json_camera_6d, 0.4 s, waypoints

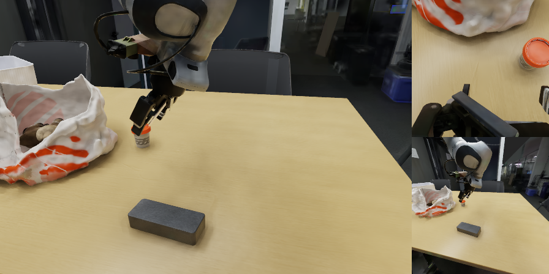R -133 -28 619, -47 67 58, 38 -44 81, 84. Camera 352, -2 -89 -45
{"arm": {"position": [-0.133, -0.028, 0.619], "rotation": [-0.796, -0.604, 0.050, 0.382, -0.436, 0.814], "gripper": 0.084}}

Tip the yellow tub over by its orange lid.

{"arm": {"position": [-0.124, -0.053, 0.692], "rotation": [-0.579, -0.802, -0.145, 0.368, -0.416, 0.832], "gripper": 0.088}}
